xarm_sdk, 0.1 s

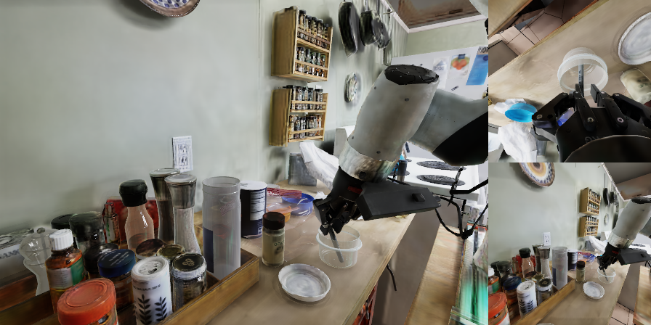R 310 230 73, 36 -20 -91, 49 87 0, 28. Camera 106 730 330, 68 -71 -21, -72 -69 0
arm.set_servo_cartesian([310.1, 229.8, 73.1, 179.8, 24.6, 150.4])
arm.set_gripper_position(266)

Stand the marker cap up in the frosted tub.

arm.set_servo_cartesian([310.5, 228.4, 75.2, 179.9, 25.1, 150.4])
arm.set_gripper_position(272)
